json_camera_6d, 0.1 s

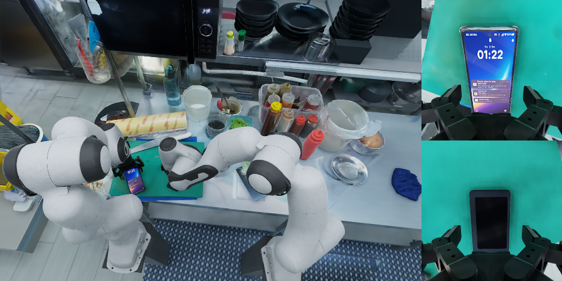R -176 189 1175, -3 53 85, 91 36 -20, 85. L -401 175 1173, 9 71 70, 90 -35 24, 85. Camera 1165, 2 -53 -85
{"right": {"position": [-0.176, 0.189, 1.175], "rotation": [0.411, -0.765, 0.495, 0.911, 0.361, -0.199], "gripper": 0.085}, "left": {"position": [-0.401, 0.175, 1.173], "rotation": [-0.420, -0.614, 0.668, 0.903, -0.353, 0.244], "gripper": 0.085}}

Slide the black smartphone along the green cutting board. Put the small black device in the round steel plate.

{"right": {"position": [-0.179, 0.198, 1.192], "rotation": [0.408, -0.766, 0.497, 0.913, 0.357, -0.198], "gripper": 0.085}, "left": {"position": [-0.404, 0.189, 1.191], "rotation": [-0.416, -0.611, 0.673, 0.905, -0.349, 0.243], "gripper": 0.085}}
